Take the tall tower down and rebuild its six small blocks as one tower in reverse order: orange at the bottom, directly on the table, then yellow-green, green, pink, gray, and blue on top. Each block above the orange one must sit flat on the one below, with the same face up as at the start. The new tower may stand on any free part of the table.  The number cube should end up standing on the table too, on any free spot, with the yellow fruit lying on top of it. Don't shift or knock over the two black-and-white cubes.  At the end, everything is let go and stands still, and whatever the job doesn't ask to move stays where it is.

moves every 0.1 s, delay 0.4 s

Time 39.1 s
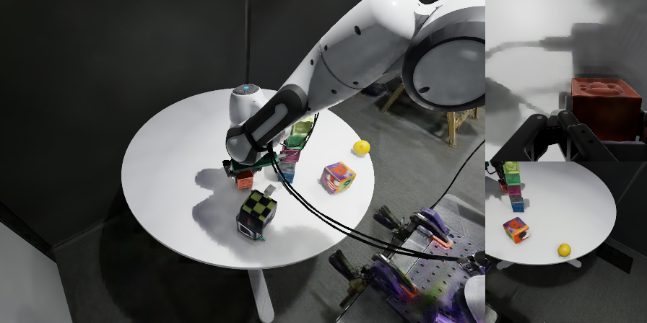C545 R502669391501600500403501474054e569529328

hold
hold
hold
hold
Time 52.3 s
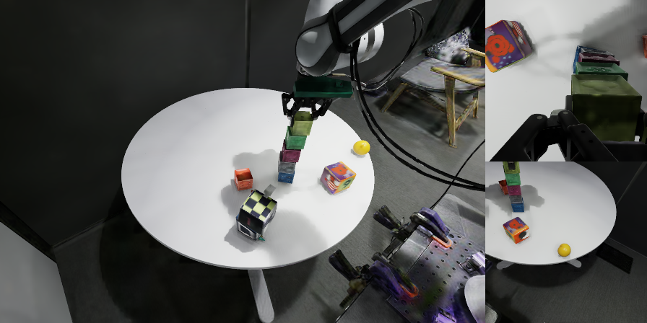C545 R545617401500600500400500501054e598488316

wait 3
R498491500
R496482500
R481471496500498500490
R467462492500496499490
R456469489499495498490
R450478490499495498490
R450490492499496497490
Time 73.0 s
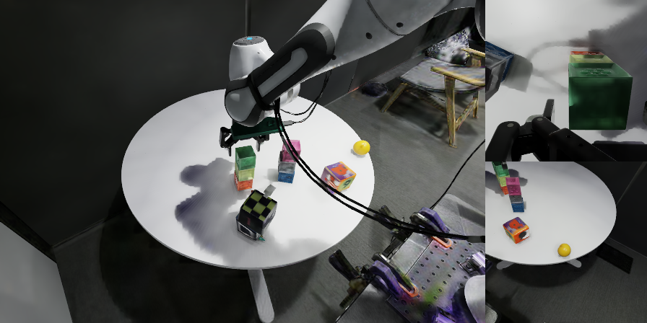C545 R502638394499600502403500475089e576510322

R557486495496515500500
R553489495497514501500
R547492494498513502500
R540493493498511502500
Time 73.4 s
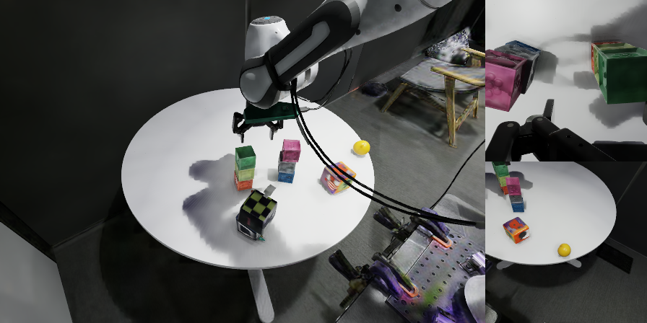C545 R516630398501600502401501486089e582502320

R533494492498509502500
R524493491498507502500
R519494491498506502500
R516495491498505502500
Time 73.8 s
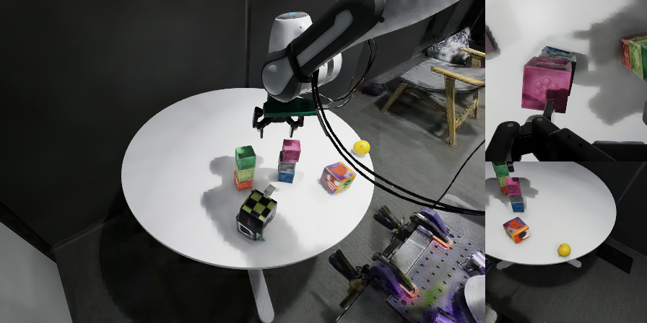C545 R529630401502600502400502497089e586498320

R514496492498504502500
R514496492499504502500
R513495493499504502500
R513495492499504502500
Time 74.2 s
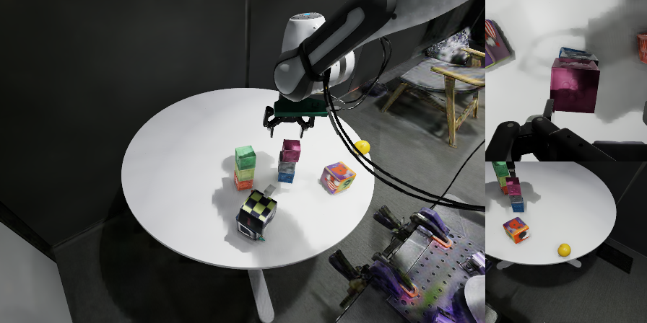C545 R536630401502600501400502503089e589496320

R512495492498503502500
R510494492498503502500
R507493492498502502500
R505493491498502502500
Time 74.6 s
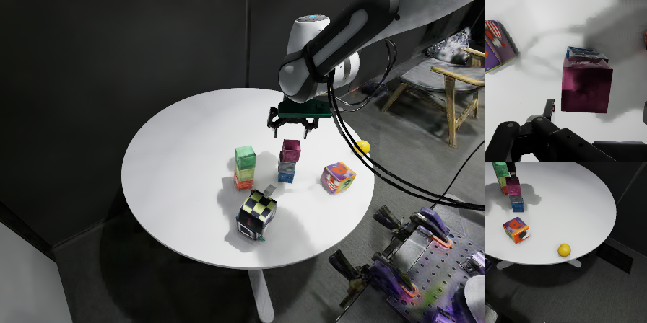C545 R539631402502600502400502505089e589496320

R503492491498502502500
R503492490498501502500
R503492491
R503493491
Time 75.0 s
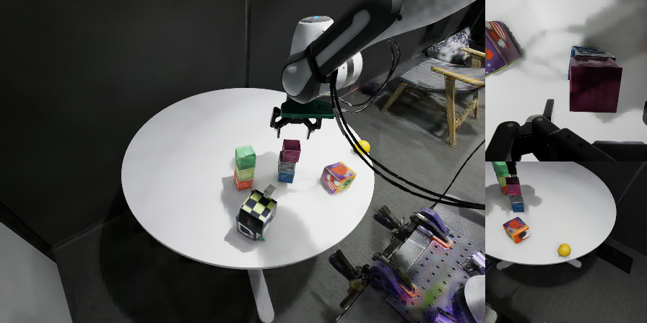C545 R541632402502600501400502507089e590496320

R502495493
R501497495
R500499497
hold
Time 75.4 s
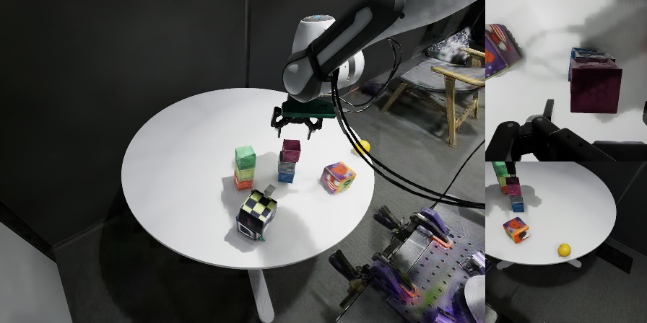C545 R541631401501600501400501508089e591495320

R499502500
R499502501
R499502501
R499502501
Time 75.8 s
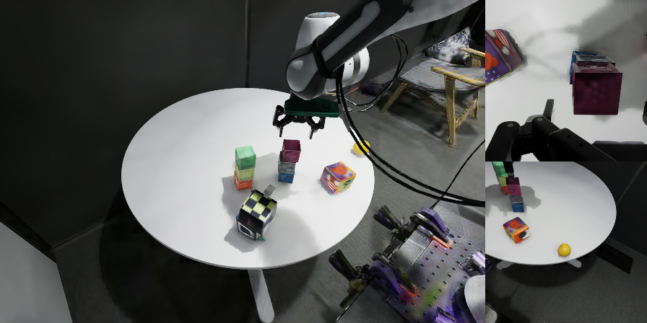C545 R542629400500600500400500508089e592493319

R499502501
R499502501
R500501501
R500501502
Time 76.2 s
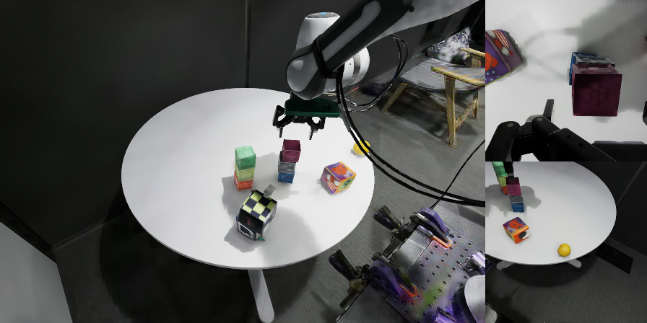C545 R542630400500600500400500508089e592494319

R498514501
R497526501
R497535501
R496540504
R496535507
R496529509
R495518510503500501500
R495509510503500501500
